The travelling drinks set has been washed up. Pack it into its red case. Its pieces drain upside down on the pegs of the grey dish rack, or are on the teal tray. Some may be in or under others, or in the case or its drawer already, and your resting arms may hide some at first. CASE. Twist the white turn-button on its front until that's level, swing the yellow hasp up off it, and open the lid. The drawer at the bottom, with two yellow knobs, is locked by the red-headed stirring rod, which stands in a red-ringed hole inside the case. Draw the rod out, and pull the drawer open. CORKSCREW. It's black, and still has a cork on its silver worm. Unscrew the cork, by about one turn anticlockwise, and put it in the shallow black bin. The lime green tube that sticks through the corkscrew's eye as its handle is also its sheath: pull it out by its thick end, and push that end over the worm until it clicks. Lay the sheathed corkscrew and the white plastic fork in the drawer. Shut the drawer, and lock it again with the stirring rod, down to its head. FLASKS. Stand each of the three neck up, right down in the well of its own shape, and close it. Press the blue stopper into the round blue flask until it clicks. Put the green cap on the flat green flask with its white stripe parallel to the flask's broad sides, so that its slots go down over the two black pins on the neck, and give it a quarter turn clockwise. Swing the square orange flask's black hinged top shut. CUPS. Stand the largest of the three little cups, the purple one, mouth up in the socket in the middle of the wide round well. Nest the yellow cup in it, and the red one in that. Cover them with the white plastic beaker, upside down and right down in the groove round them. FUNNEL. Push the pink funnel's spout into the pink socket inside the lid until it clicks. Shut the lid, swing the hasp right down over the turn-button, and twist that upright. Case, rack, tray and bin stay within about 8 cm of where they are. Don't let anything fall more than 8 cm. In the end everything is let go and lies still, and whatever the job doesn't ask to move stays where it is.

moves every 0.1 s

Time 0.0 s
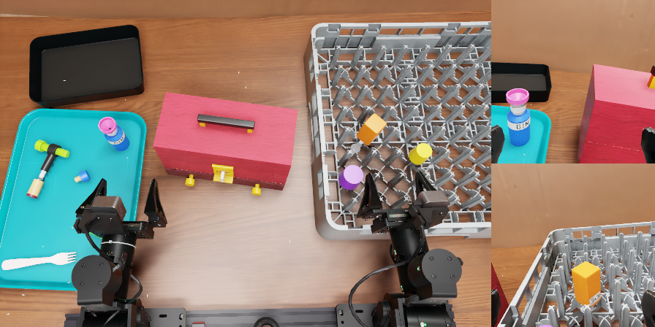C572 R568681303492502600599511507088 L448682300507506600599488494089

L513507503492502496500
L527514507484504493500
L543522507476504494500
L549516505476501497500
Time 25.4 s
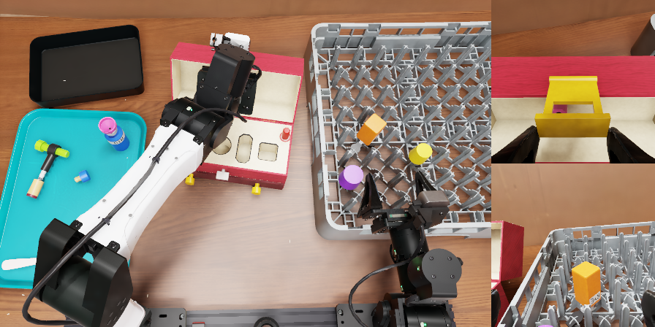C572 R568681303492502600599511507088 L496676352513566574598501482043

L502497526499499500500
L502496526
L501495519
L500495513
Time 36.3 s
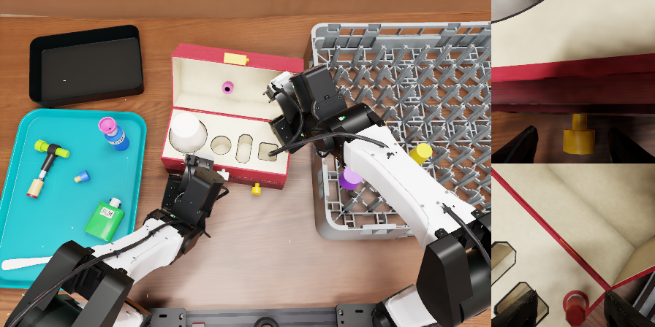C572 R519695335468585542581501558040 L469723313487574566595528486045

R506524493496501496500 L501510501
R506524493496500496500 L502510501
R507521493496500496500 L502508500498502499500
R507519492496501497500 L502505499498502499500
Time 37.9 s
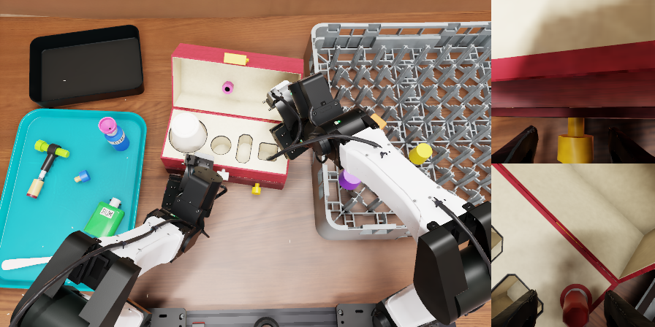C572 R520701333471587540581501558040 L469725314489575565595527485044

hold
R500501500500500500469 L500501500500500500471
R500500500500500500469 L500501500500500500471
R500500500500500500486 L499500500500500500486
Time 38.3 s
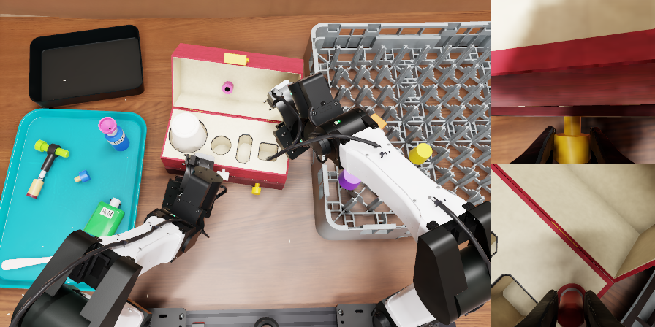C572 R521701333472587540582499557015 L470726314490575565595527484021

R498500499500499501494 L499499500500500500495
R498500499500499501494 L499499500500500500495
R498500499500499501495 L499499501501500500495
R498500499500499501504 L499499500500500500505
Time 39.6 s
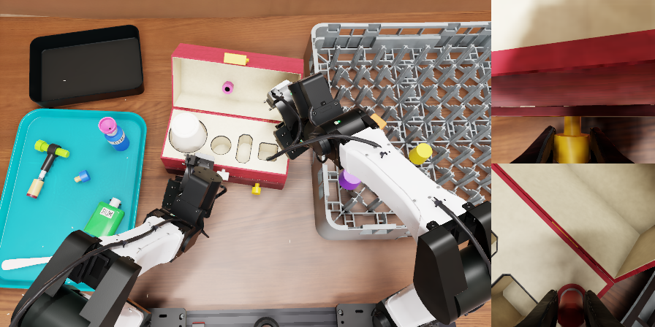C572 R521701333472587540582499558015 L470726314490576565595527484021

R496466504503500503500
R496452505505500504500
R495449505504500503500
R496450505504500503500
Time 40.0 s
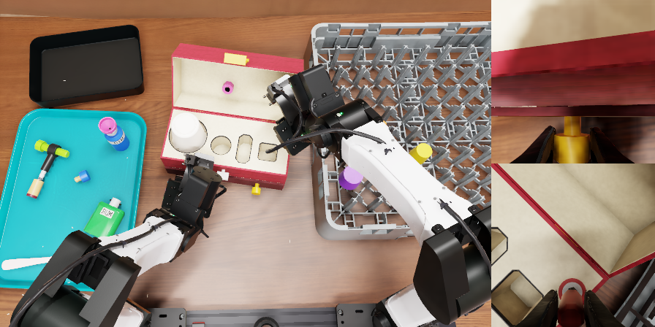C572 R521696333473589538582500558015 L470726314490576565595526483021

R496447506505500504500
R496445505505500504500
R497449504505500504500
R497454503505500503500
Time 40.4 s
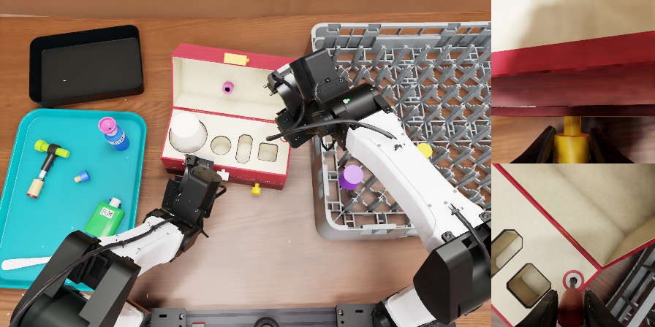C572 R521687333474590536581500558015 L470726314490576565595526483021

R498464503505500503500 L501495493503499499500
R497470504505500504500 L502491485504499498500
R497475504505500504500 L500491477504498499500
R497475504505500504500 L497492476504497499500
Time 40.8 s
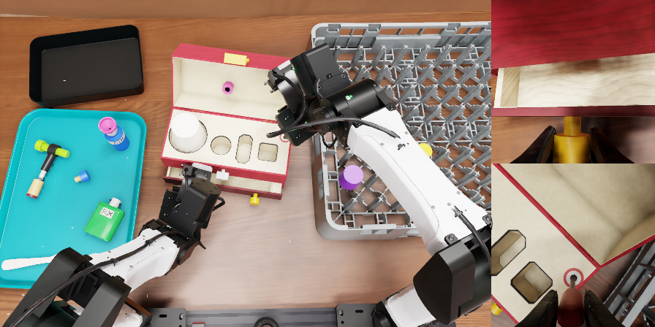C572 R521685332474590536581500558015 L468726307491576564595526483021

R497475504505500504500 L497492477505497499500
R497475504505500504500 L498492478505497499500
R498478504505500504500 L498492478505497499500
R498481503505500503500 L498492478505497499500
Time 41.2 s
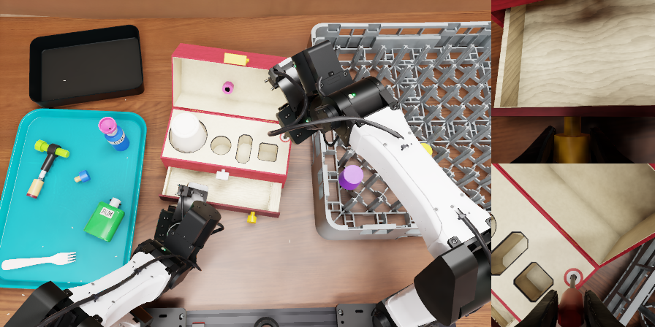C572 R521682333473589537581501558015 L467726296490576564595526483021

R497485503504500503500 L497495480504498500500
R498491503 L496499481502498500500
R502501502 L498498490502498500500
R503507501 L499498496503498500500
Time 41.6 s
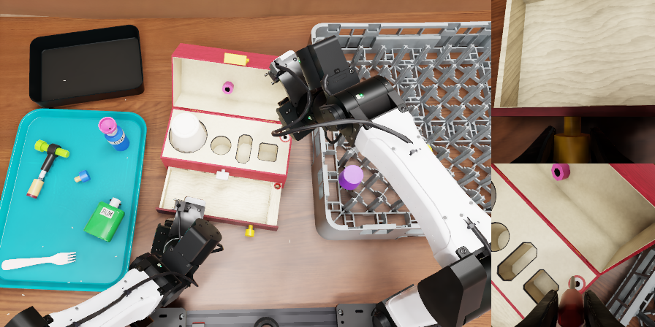C572 R520677333469586540581502559015 L466726290491576564595526483021

R503507501 L499498501502498501500
R503507501 L499498501
R503507501 L500498501
R502507500 L500498502
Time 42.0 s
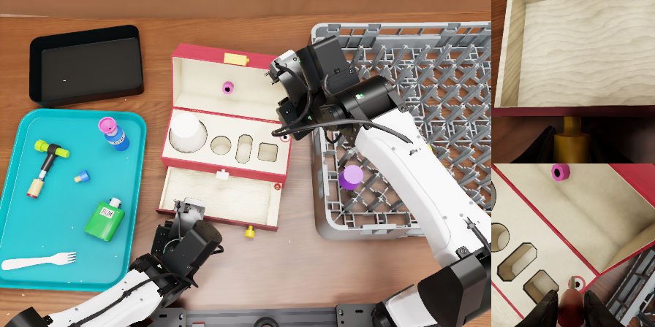C572 R520677333469586540581502559015 L466726290490576564595526483021

R502507500 L500498502
R503507500 L500498502
R502507500 L500498502
R501507499 L500498503
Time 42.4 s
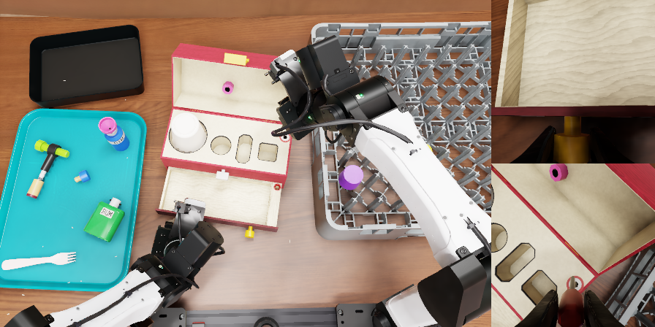C572 R520677333470586541581501559015 L466726290489576565595527484021

R501507499 L500498503
R501506499 L500498502
R500504500 L501498502
R500502500 L501498502
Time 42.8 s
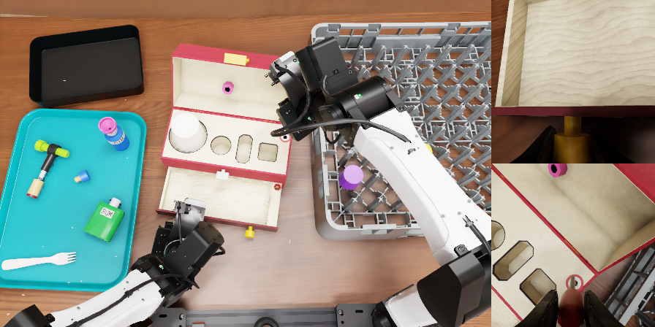C572 R520679333471587540581501559015 L466726290489576565595527484021

L501498502
L501498502
L501498502
L501498502
L501498502
L501498502
L501499502
L501499501
L501499501
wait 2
L501499501501500499524
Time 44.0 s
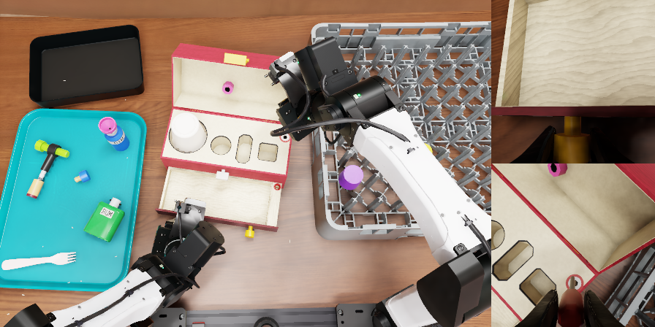C572 R520679333471587539581501559015 L465726290488575565595528485025

L501499501501500499524
L501501499500501499514
L502503497
L502504497498502498500
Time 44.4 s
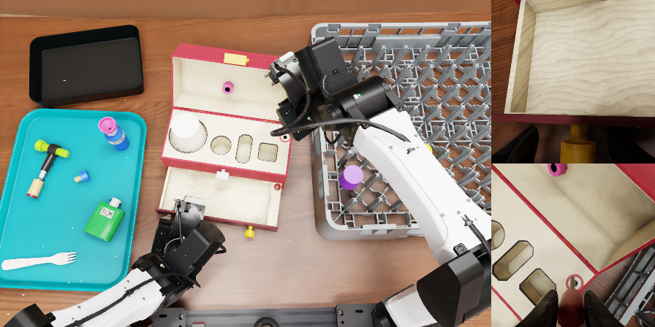C572 R520679333471587539581501559015 L465725291487574566595529486044

L502504496498502498500
L502504496498502499500
L502504496
L507487493499501498500
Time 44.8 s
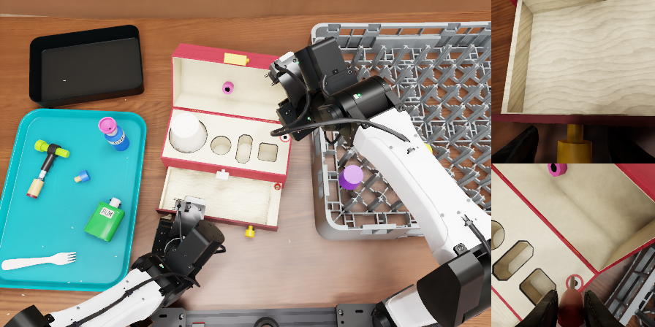C572 R520679333471587539581501559015 L465725290488575565595528485044

L512469491500501497500
L516457492503499495500
L518453495506497493500
L494465504503485491500
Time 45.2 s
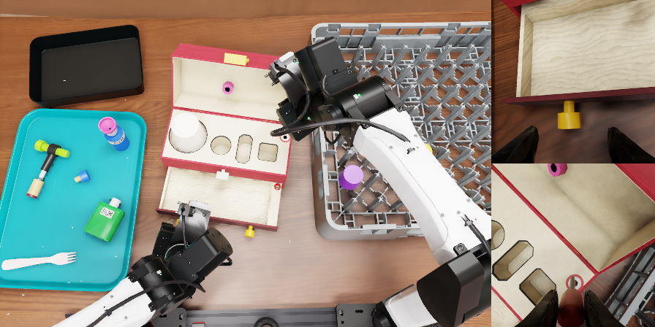C572 R520679333471587539581501559015 L468714286491576564594527481044

L473473517501474488500
L450475523498462486500
L438476521495457485500
L431486513489455485500
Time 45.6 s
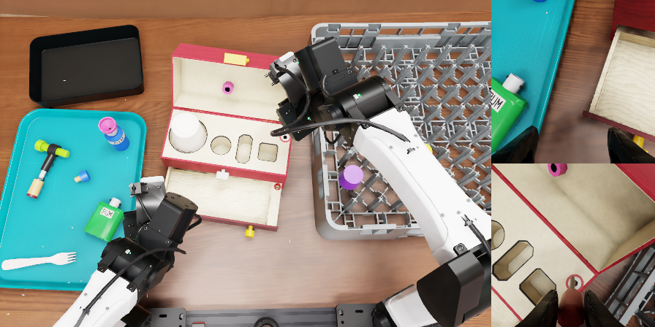C572 R520679333471587539581501559015 L450706293473580554596515524044

L430498508484454485500
L430510497479456482491
L432515491480456479491
L435512482486456476495
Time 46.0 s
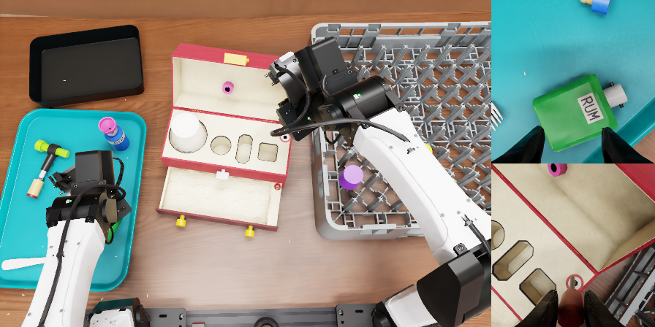C572 R520679333471587539581501559015 L422709291467593516570512570036

L437510478490456475500
L439507470495456475500
L441504466500456476500
L449502463504460481500
